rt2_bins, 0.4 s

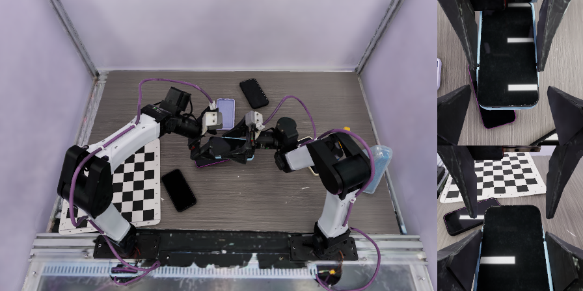R 294 -5 144, 1 100 3, 100 -1 -2, 75. L 292 32 154, -1 -82 -57, -100 1 0, 90. Camera -175 -8 956, 50 3 -87, 1 -100 -2

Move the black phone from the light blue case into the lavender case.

0 127 128 128 128 129 131 156 128 127 131 133 129 127 97
